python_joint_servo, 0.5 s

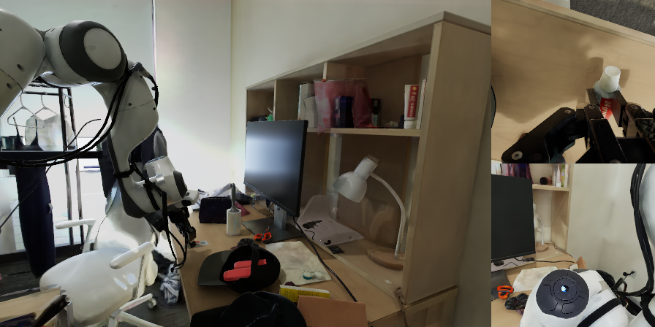R joints 32 34 -4 -122 -50 173 73, 524 322 53, 33 4 -94, -11 99 0, 20. Camera 225 -489 483, 55 82 -15, 83 -55 2
arm.servo_j([0.554, 0.597, -0.066, -2.132, -0.872, 3.015, 1.273])
arm.gripper.move(0.020)

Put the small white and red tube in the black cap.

arm.servo_j([0.093, 0.294, 0.217, -2.284, -0.297, 2.715, 0.873])
arm.gripper.move(0.000)
